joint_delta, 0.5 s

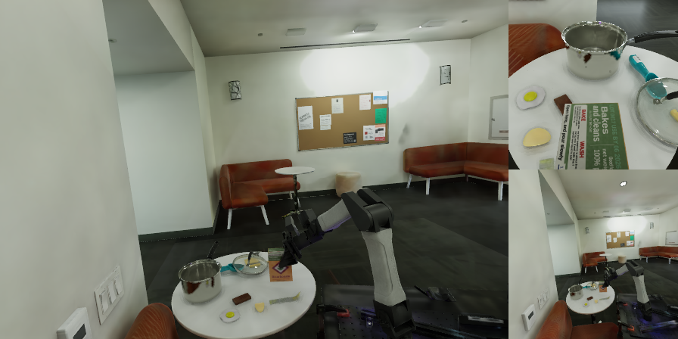R joints -55 103 66 -7 -51 -39, 342 -289 121, 90 8 -43, 10 -99 3, 47. Camera 209 696 647, 21 -97 -14, -98 -20 -9

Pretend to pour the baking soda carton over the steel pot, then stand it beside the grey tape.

R491539465529475486482
